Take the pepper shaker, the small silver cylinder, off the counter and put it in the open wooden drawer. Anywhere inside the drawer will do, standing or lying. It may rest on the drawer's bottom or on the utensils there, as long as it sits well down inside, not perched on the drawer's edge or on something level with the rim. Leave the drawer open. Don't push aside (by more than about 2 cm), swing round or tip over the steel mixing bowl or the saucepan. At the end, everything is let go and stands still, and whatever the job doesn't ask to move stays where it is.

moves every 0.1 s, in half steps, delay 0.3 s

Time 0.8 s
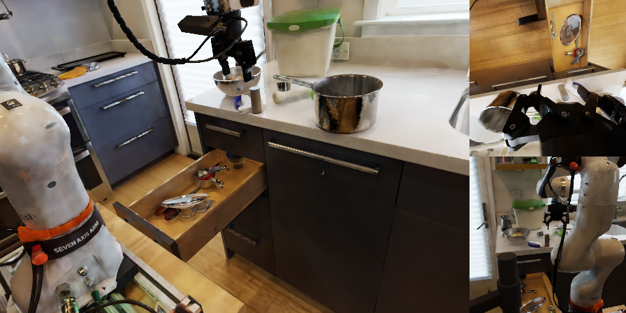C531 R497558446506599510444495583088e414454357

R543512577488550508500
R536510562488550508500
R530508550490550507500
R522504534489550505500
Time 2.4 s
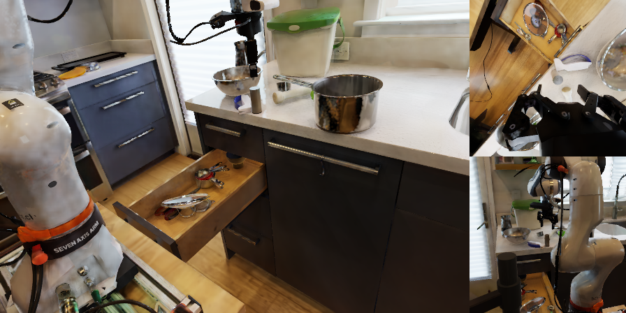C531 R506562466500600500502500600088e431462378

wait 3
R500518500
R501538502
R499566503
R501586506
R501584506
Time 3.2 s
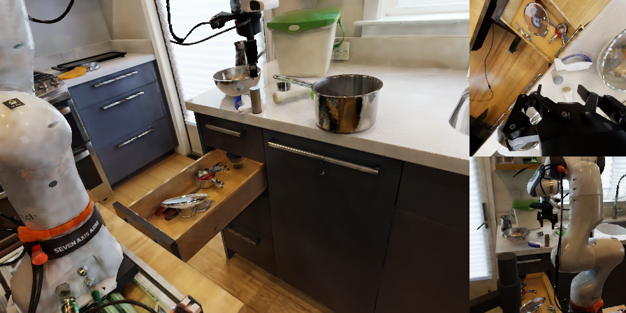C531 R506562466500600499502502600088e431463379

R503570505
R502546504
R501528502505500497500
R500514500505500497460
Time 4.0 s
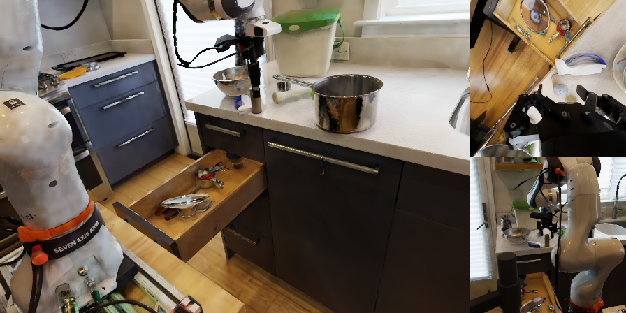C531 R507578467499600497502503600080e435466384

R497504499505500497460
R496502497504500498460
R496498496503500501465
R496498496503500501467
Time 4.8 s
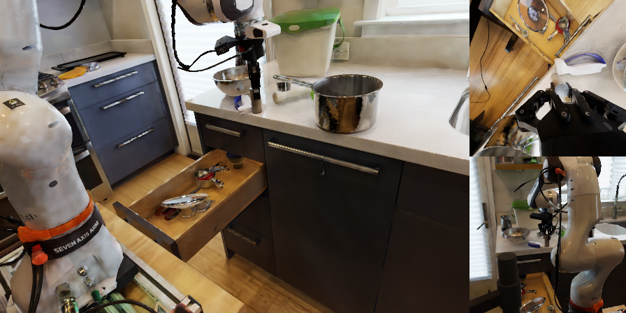C531 R507578467501600499502501600033e435466383

hold
hold
hold
hold
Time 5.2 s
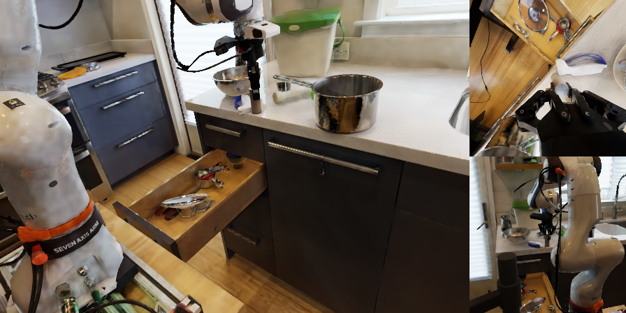C531 R507578466500600499502501600033e434466383

hold
hold
hold
R500474500
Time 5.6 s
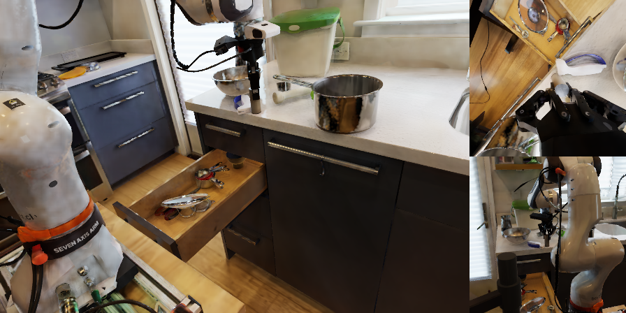C531 R506578467500600499502501600033e434466383

R500450500
R483414493500496500490
R465388484498492501490
R427410465498482501490
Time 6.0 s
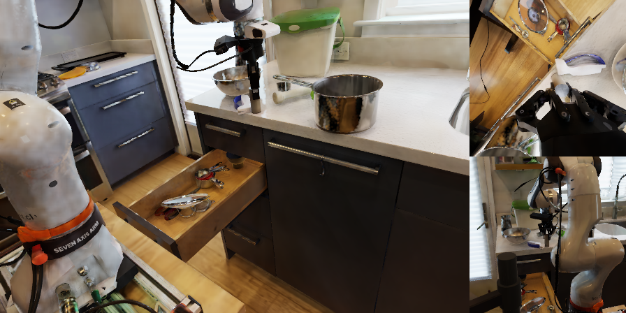C531 R507577467500600500502500600033e434465382

R393440453498474501490
R369488441498470501490
R358522431497468499490
R366552431499466498490
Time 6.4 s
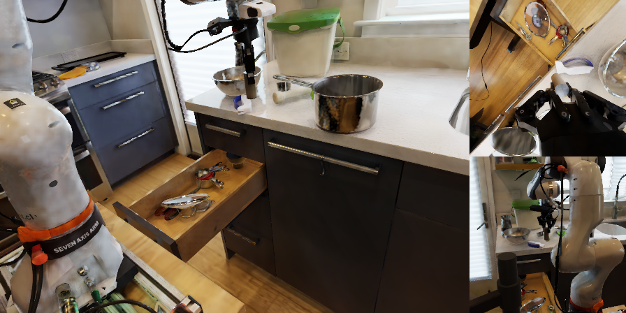C531 R502564465500600500496500600033e429461377

R377572434501466497490
R401596445503464496490
R418612454503464496490
R442628469503466496490
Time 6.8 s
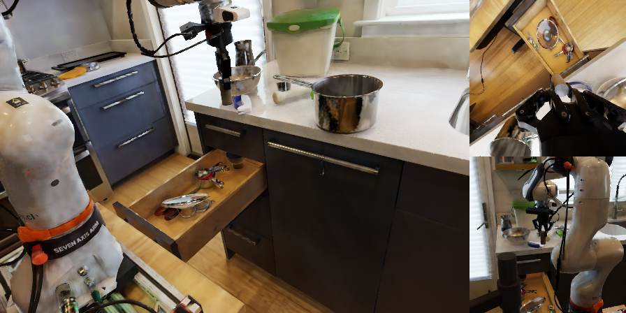C531 R483566457498600499480501598033e419456367

R459636480503466496490
R479642493501464497490
R490648503501464497490
R498654510499464498490
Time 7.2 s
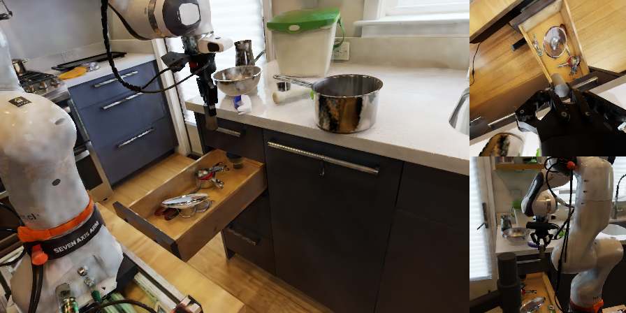C531 R471583450499600499462500593033e417456365

R503656514499464498490
R504658516499462498490
R504660516499462498490
R506660517499460498490
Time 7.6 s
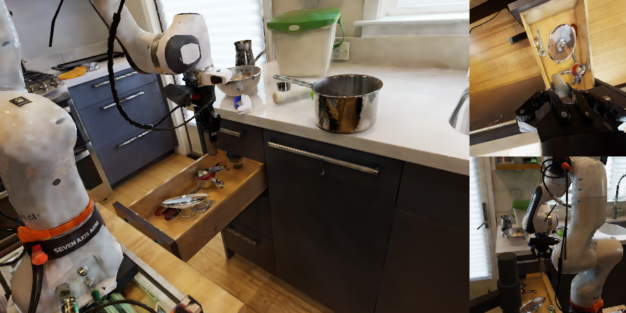C531 R468604447499600500447500585033e423459375

R508660521499460498490
R511650521499470498490
R512642523502478499490
R513624521502486499490
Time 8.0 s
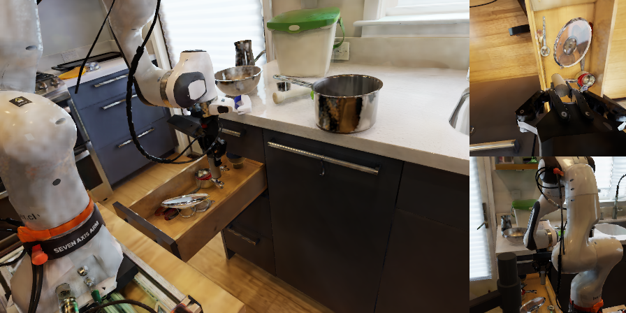C531 R467625447499600499433500574033e432468389

R513608521501490497490
R512586519501494497490
R509568518
R506550517
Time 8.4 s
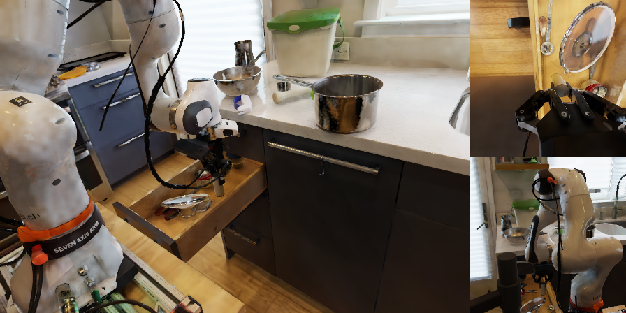C531 R467644447499600499426500568033e440480400

R506538517
R504528516
R503522514
R502518513
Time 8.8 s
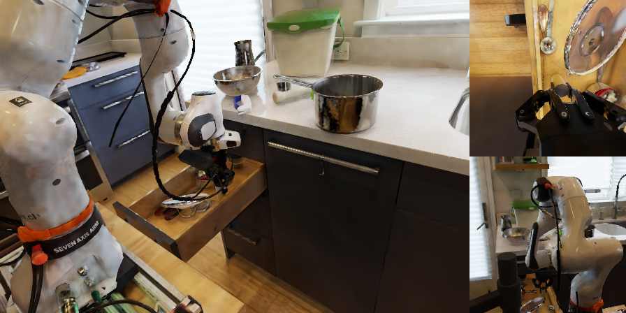C531 R468653448499600499426500568033e444488405

R501516511
R501514511
R501514511
R500514509
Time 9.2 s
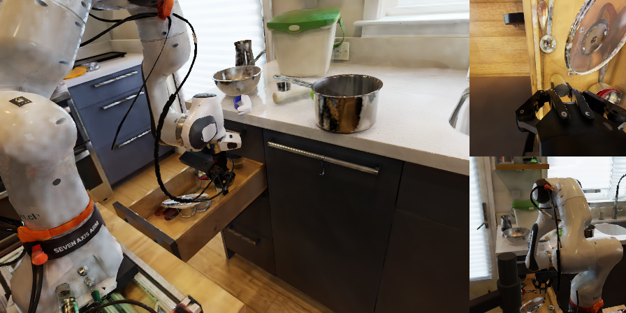C531 R468654448499600499426500567033e444489406

R501510506
R500506504
hold
hold
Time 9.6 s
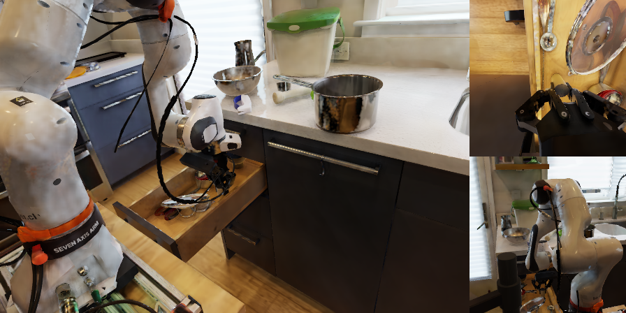C531 R468655449500600500424500565033e444490407

hold
hold
hold
R499500498498500501523
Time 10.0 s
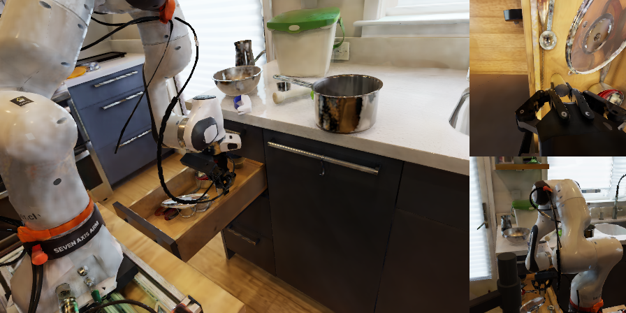C531 R469656450501600500425501566033e445491408

R499500498498500501523
R499500498498500501523
R499498498500500500516
R499478498500500500506
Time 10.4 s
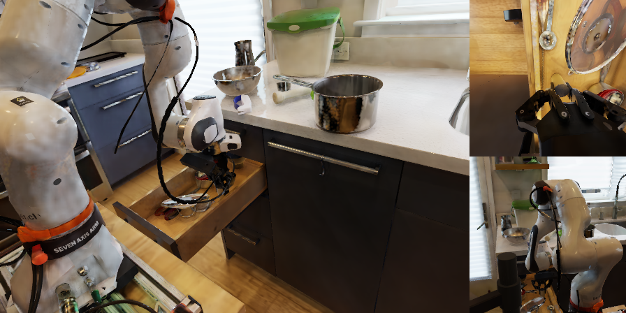C531 R469656450501600500425501566036e445491408

R499460498
R499424498
R498392496
R493360490
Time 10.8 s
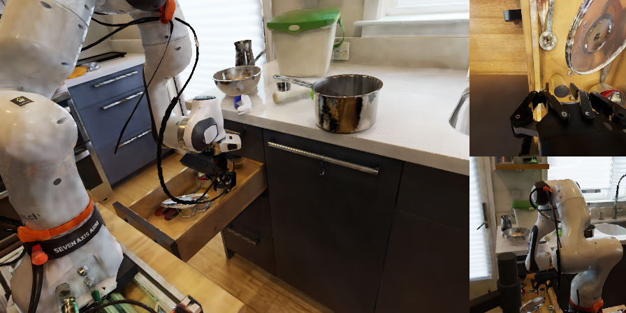C531 R469656450501600500425501566056e444490407

R488338486
R484342481497500504532
R481352476500500504532
R480384474500500504529
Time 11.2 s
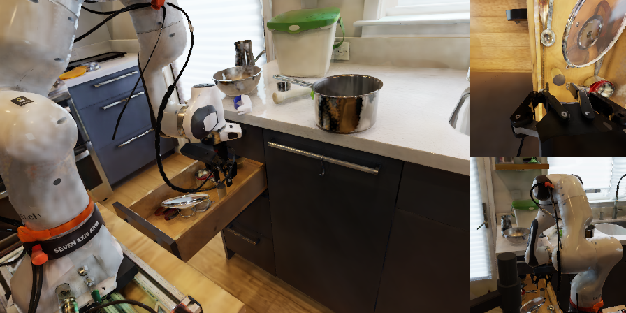C531 R471642452502600500425501566056e440482401

R480412474500500504519
R481446476500500504510
R481468480
R482482482
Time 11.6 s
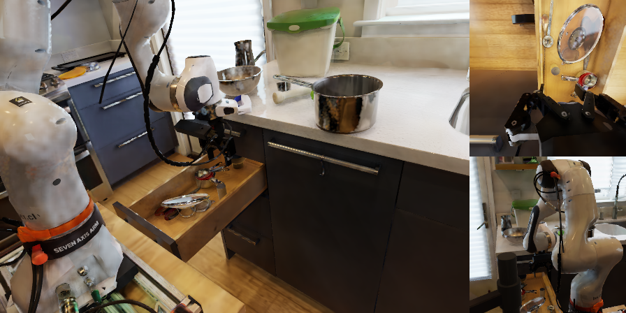C531 R471626452502600500425502566082e435471392

R485486483
R487486487
R490484489
R494486492
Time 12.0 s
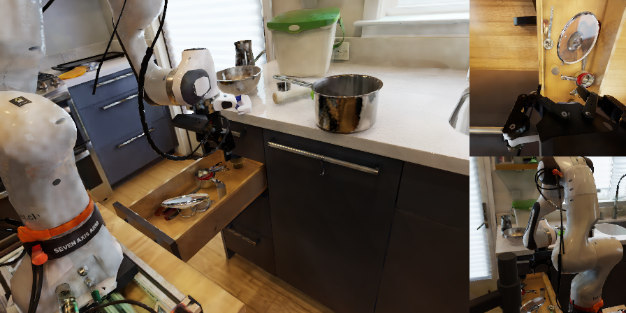C531 R470623451502600499425502566088e433468389

R496490496
R499496498
hold
R501504502
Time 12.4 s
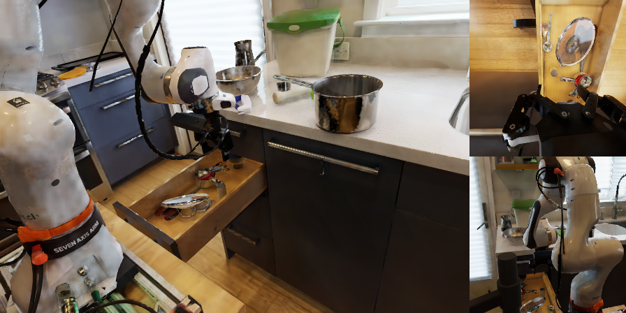C531 R469621450501600500425501566088e432467387

R501504502
R501504502
R501504502
R501504502
R501504502
R501504502
R501504502
R501504502
R501504502
R501504502
R502504504
R502502504
R502502504
R503500505
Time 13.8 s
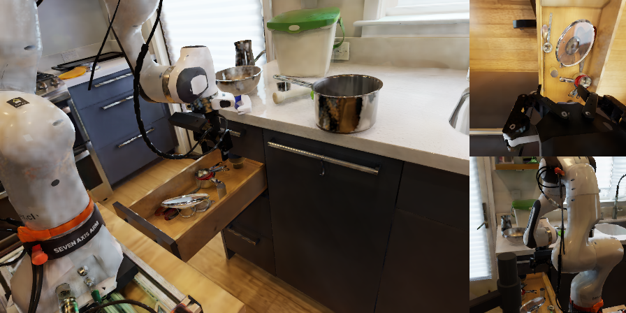C531 R468620449500600499425501566088e432466386

R503500505
R503500505
hold
hold
hold
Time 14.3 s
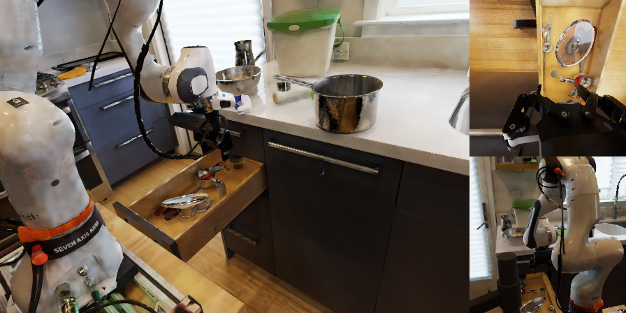C531 R468621449500600499425500566088e432466386

hold
hold
hold
hold
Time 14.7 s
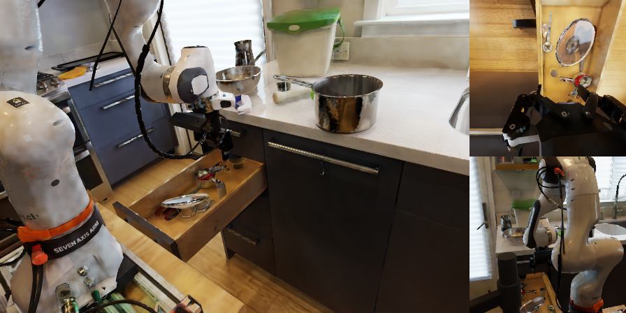C531 R469621449500600500425500566088e432467387

hold
hold
hold
hold
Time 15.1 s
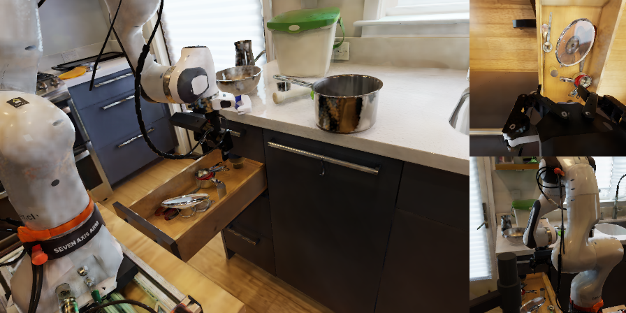C531 R469621449500600500425500566088e432467387

done
